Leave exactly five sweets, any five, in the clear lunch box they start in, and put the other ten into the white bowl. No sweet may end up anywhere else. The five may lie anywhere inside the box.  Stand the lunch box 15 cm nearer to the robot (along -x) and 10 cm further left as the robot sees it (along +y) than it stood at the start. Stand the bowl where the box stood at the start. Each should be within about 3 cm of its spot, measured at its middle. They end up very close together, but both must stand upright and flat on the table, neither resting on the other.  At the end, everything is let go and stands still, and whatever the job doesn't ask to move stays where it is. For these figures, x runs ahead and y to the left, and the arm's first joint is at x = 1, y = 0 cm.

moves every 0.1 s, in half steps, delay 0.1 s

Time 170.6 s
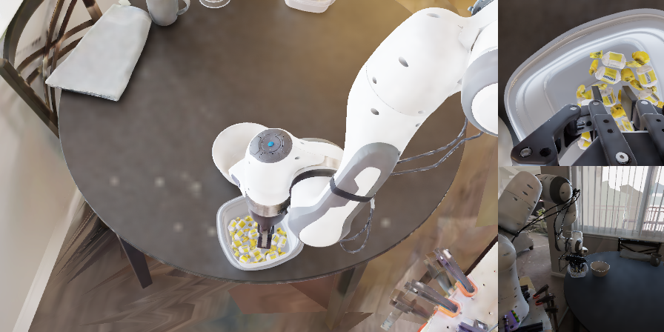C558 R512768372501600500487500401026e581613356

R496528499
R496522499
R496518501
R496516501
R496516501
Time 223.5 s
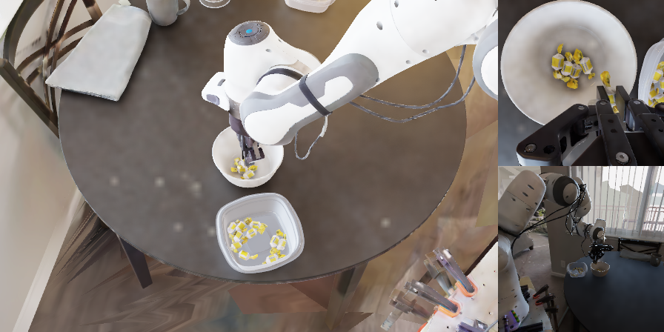C558 R503746409500600494531494405014e589614366

R505556548512500499490
R501548537513500501490
R497544523508500500490
R495536514508500498490
R496528509506500499490
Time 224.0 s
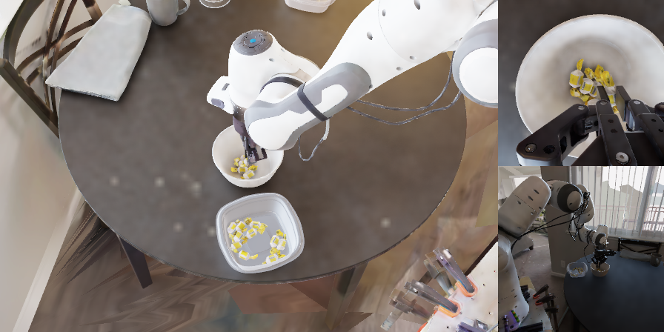C558 R504757414500600497532497405014e587620369

R496524509506502499490
R498520511506502499490
R498516511506502499490
R498514511506502501490
R498512509506502501490
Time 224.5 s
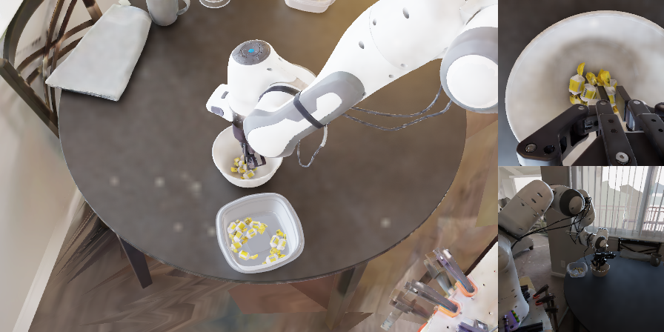C558 R504762415500600497532497405014e585623371

R500512508506502499490
R500508508506502499490
R500502508508502498490
R500498508508502498490
R502496508506502499490
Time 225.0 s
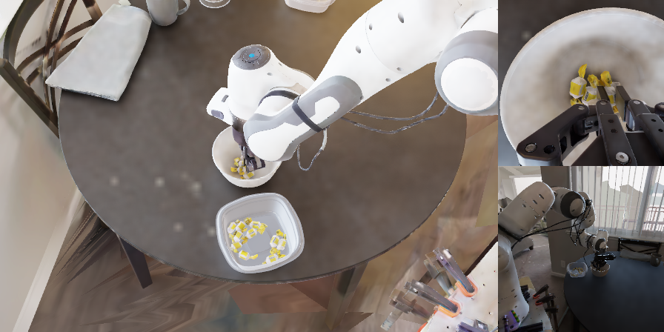C558 R504764415500600498532498405014e584625371

R502496508506504499490
R502496508506504499490
R501494506504504499490
R500496502
R500496502
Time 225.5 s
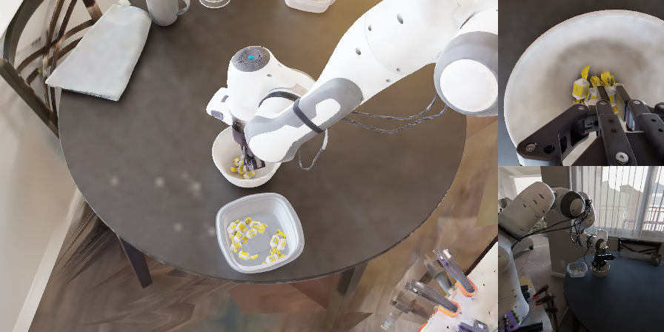C558 R504764416500600499531499405014e584625371

R502496500
R502496500
R502496500
R502496500
R502496500
R502496500
R502496500
R502496500
R502496500
hold
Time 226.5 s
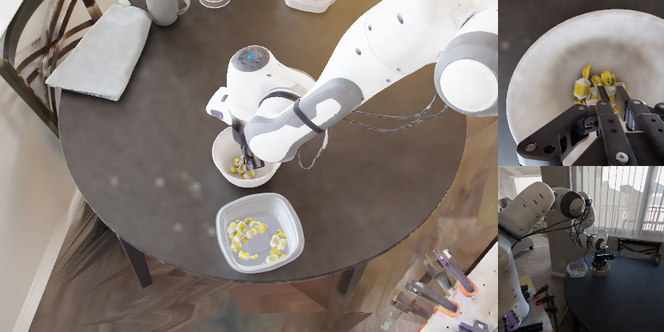C558 R503764416500600500531500405014e584625371

R503498497
R503500497
R503500497
R503500497
R503500497
R503500497
R503500497
hold
R502500500500500500526
R502498500500500500526
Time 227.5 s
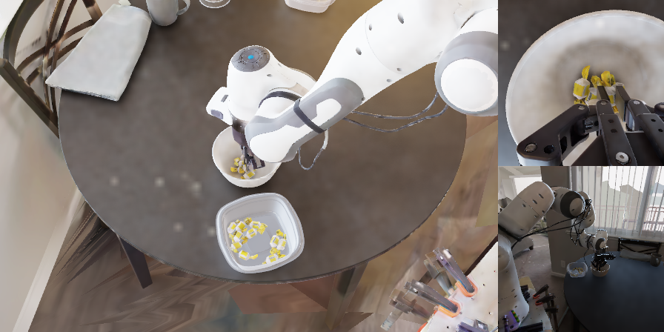C558 R504764416500600500531500405019e584625371

R500500500500500500526
R500500500500500500517
R500500500500500500507
hold
hold
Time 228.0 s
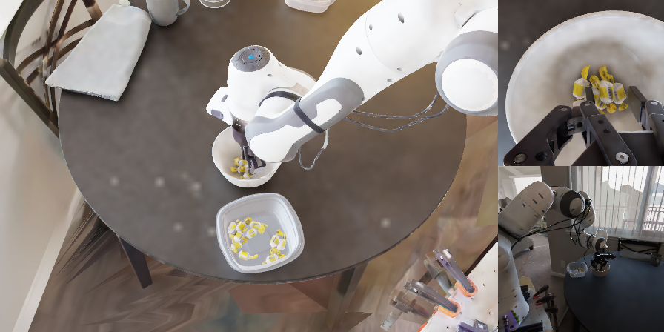C558 R504764416500600500531500405040e584624370

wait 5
R500472500
R500446500
R501406487500502500500
R504376472500504498500
R504392439498506499500
R504418413496508499500
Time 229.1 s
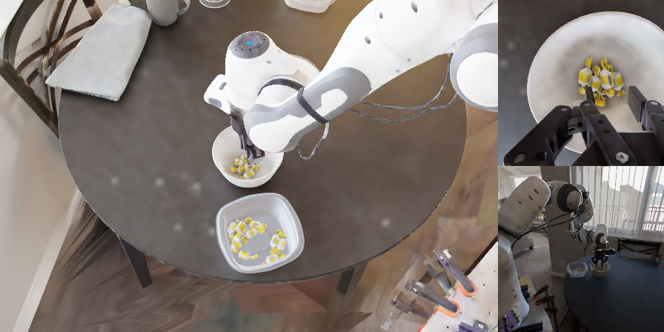C558 R503750415500600502531502405040e587617367

R505448394494508499500
R507476416494506499500
R505484417496506499500
R500486416496506501500
R496484404497508503500
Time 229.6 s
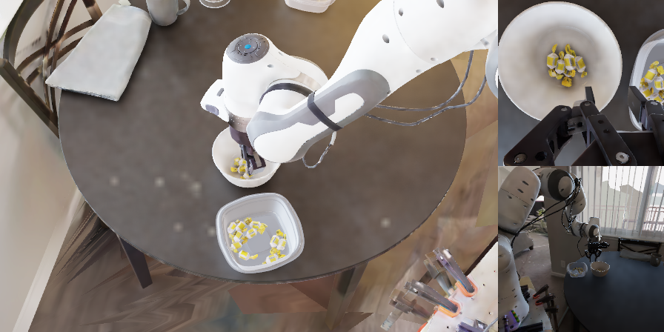C558 R504743400502600501528501404040e590607359

R492486424497506505500
R492484422497506505500
R493484417497506505500
R491484412497508505500
R491484426497506505500
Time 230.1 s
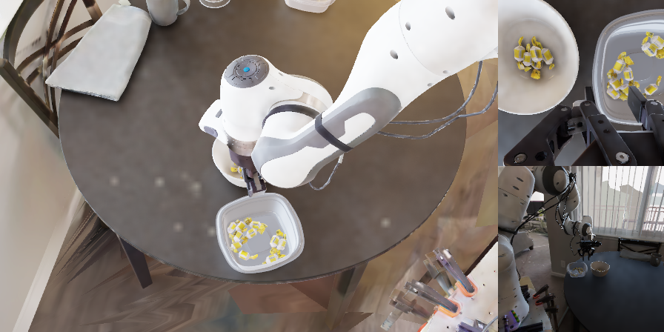C558 R504741384502600501526501404040e590603353

R490484432497506505500
R490486443497506505500
R490488449497506505500
R491490453497506505500
R490492457497504505500
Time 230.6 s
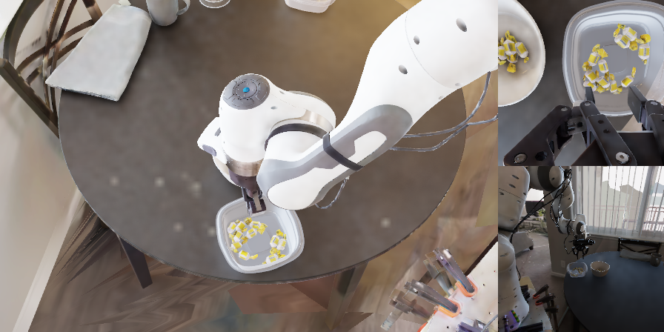C558 R504739375503600501525501403040e591600349

R489492464497504505500
R488492468497504505500
R487492470497504505500
R487494470497504505500
R486494468497504505500
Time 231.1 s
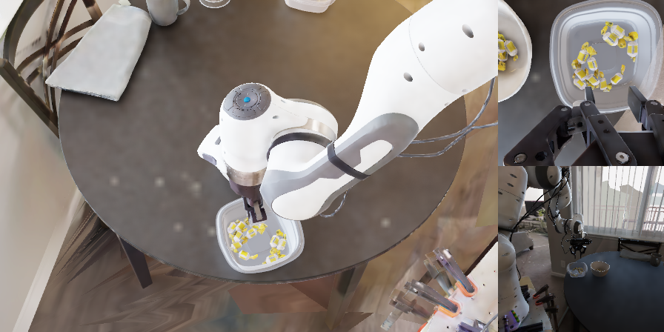C558 R504738371503600502524501403040e592599347

R486494475497504505500
R485496479497504505500
R486496485495504505500
R487496489495502505500
R487496489497502505500
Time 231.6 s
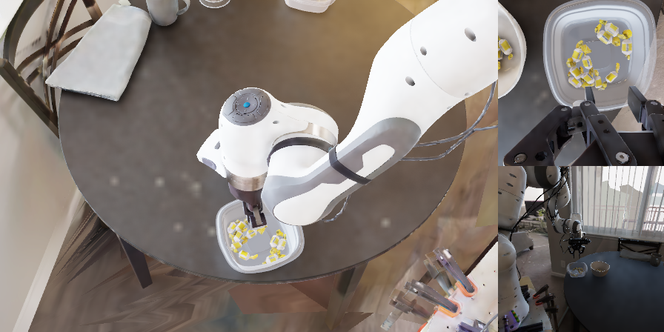C558 R504738369502600502523501403040e592598346

R487496489497502505500
R489498490
R492498494
hold
hold
